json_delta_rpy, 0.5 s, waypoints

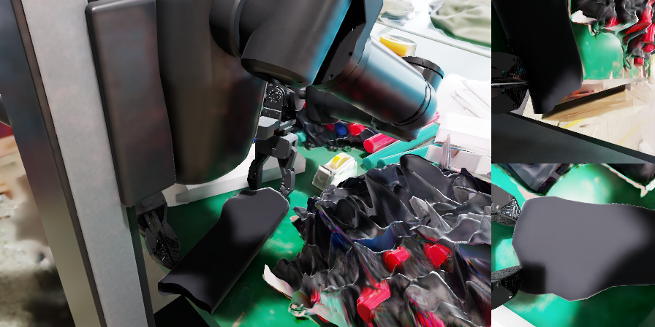R 241 24 21, -26 -8 -96, -30 95 0, 51. L -49 9 23, -12 -82 -56, -99 15 0, 0. Camera -402 -561 716, 57 59 -57, 72 -70 0

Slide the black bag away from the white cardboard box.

{"right": {"position": {"x": -37.0, "y": -5.4, "z": -1.1}, "rotation": {"roll": -1.1, "pitch": 3.1, "yaw": 9.2}, "grip": 0.54}, "left": {"position": {"x": -27.5, "y": -48.0, "z": 1.7}, "rotation": {"roll": -1.5, "pitch": 0.3, "yaw": 0.5}}}
